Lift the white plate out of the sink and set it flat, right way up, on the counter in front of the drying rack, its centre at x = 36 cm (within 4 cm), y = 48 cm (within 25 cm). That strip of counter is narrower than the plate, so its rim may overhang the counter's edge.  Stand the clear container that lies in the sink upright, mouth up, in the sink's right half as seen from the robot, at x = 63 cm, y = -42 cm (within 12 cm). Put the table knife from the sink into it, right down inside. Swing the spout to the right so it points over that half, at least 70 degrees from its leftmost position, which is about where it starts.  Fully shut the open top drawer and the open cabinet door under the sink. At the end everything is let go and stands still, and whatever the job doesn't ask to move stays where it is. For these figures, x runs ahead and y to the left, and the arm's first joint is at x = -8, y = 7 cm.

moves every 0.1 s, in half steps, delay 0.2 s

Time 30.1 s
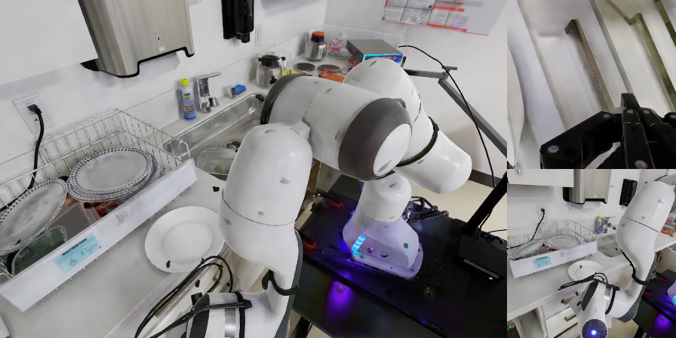C540 R463685333475567570514574434000e529545338

R560366517458536494500
R556390535458536494514
R553408547459536496506
R549430562459534498510
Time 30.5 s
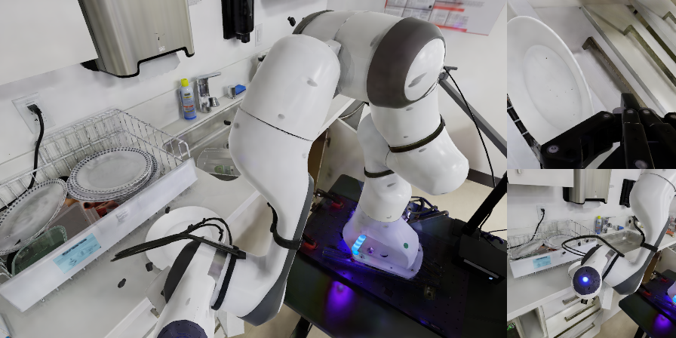C540 R464666334487579560502561420001e537529349

R544446571461534499500
R544464555469526499505
R540478557473524500507
R536490561473524500507
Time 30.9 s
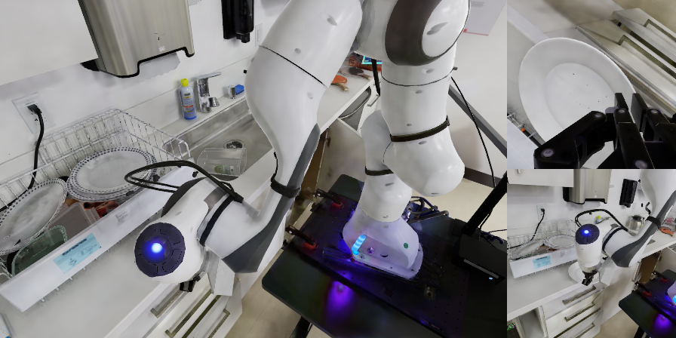C540 R465655345497589545486545412013e547520360

R533496564473522500506
R529500573473522500508
R525502578475524501508
R523504578474524503508
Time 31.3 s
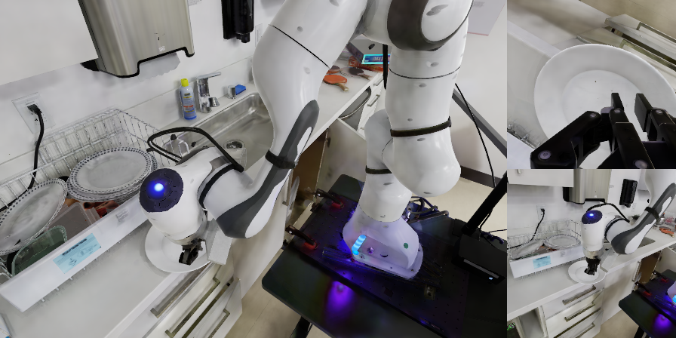C540 R465654358501594533474532409020e551516367

R525502549480518503500
R525504549480518503507
R525504549480520503507
R523504563478522504506
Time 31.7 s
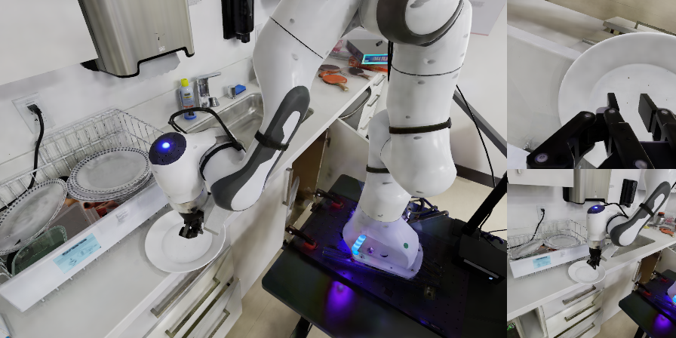C540 R465655371503597524464523410029e553515371

R523502548482516503500
R524504553482518505506
R524504553481520507506
R524504561481524509506
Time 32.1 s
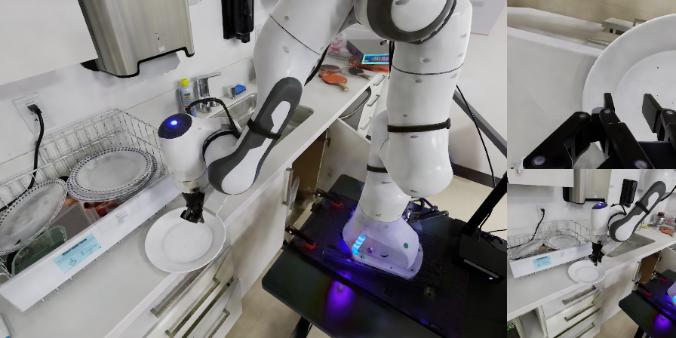C540 R465655381503599517456516412035e553515375

R524502545484518506500
R526502547486520506500
R525502549485522508500
R526504560483526510500
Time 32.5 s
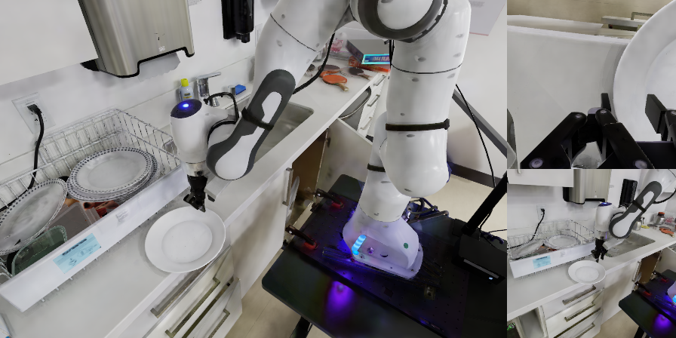C540 R465657393501600509447508416041e554515378

R524504545485520508500
R525504549487520509507
R525506551486522511507
R526506560486526513505
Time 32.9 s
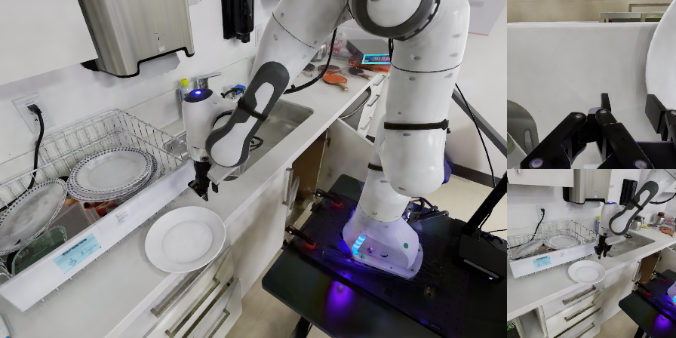C540 R466657404497600503437501422042e554515381

R525506543489520509500
R526508547489522509500
R525510551488524511500
R526512562488528513500
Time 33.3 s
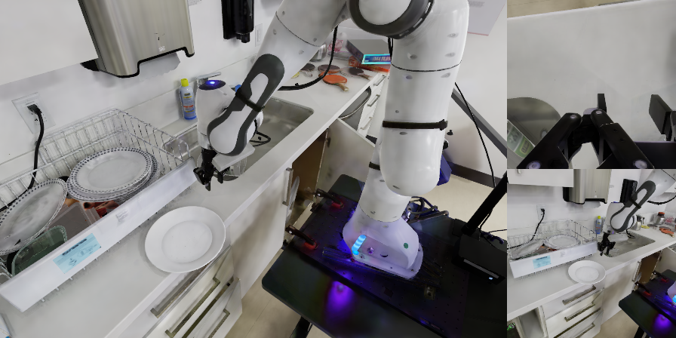C540 R468657416492600499429493430048e555515385

R523512544491522510500
R525514549493522510500
R523512550493524510500
R526512560492528514500
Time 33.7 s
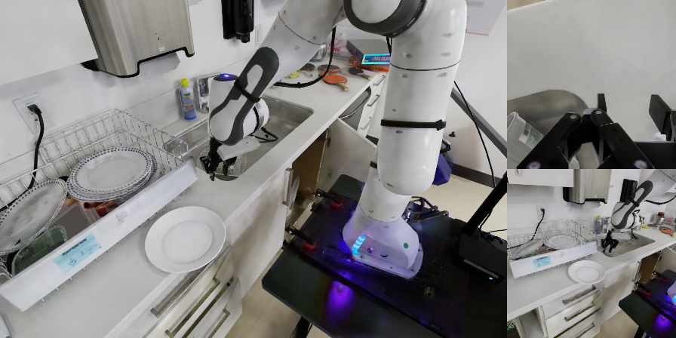C540 R471657427485599496421486440048e556515388

R530514569492532514500
R529514573491532516500
R525514572491532516500
R521512571491532516500
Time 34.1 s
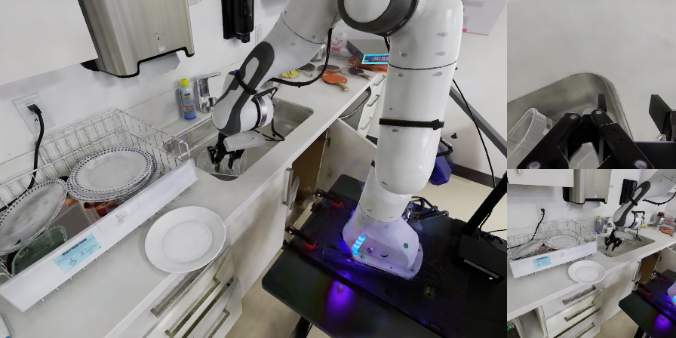C540 R475658440478597496415478453048e556516392

R517512572491532516500
R515512571491530516500
R512514572491530516500
R512514574491532516500
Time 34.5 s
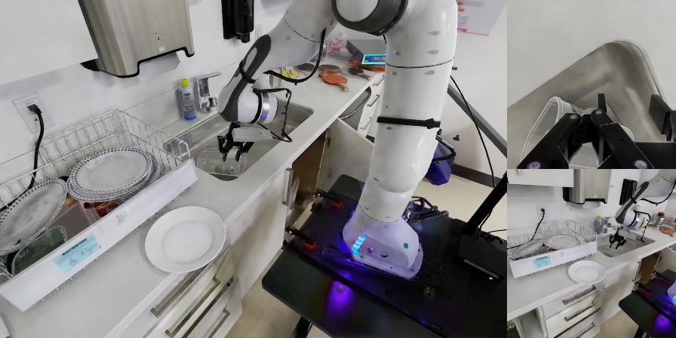C540 R479659452470595497411471466048e556517396

R509514576491532516500
R509514576491532516500
R509514576491532518500
R508514573491532518500
